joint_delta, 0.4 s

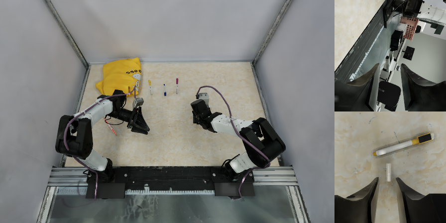R joints 33 85 37 -4 22 24, 303 -167 44, 67 0 -74, 1 -100 1, 27. L joints -11 91 55 -56 69 -3, 182 104 164, -21 -91 -36, 3 -37 93, 32. Camera -164 -20 961, 48 3 -87, 0 -100 -3

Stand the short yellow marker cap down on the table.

R495553462604495489499 L500500500500500500501
